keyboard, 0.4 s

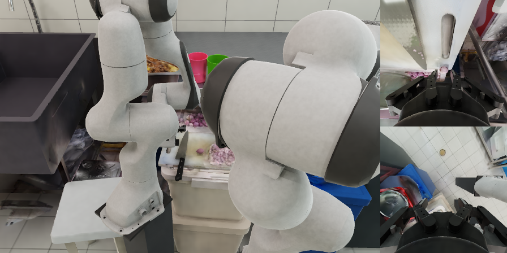R 403 537 652, 0 100 -3, -60 -2 -80, 85. L -80 784 1013, 3 71 71, -100 0 5, 37. Camera 829, 0 60 80, 100 0 0

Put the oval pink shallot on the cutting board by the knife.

L> d28 r12 w15
